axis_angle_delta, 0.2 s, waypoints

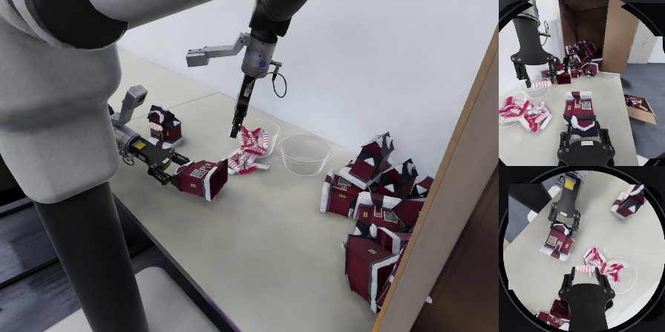R 359 -44 149, -16 20 -97, 73 68 2, 50. L 219 -9 57, 36 -86 -36, -92 -39 0, 60. Camera -115 -579 522, 58 59 -56, 72 -69 2

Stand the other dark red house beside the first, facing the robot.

right position: -3.0 0.6 -0.1; rotation: 0.23 0.33 -0.92 2.7; gripper: 3.9
left position: -0.3 1.7 0.1; rotation: -0.94 -0.03 -0.33 0.3; gripper: 4.7
